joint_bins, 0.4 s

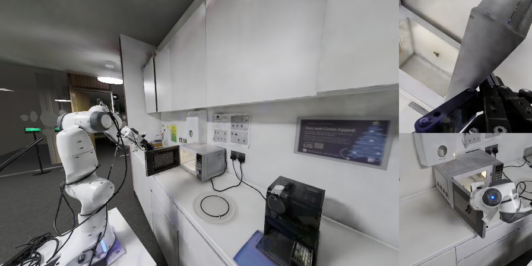R joints 19 -7 22 -126 -52 127 56, 513 285 226, 65 -32 -70, -9 87 -48, 0. Camera -68 -763 562, 76 63 -14, 64 -77 -1

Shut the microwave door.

122 110 116 106 119 142 111 0
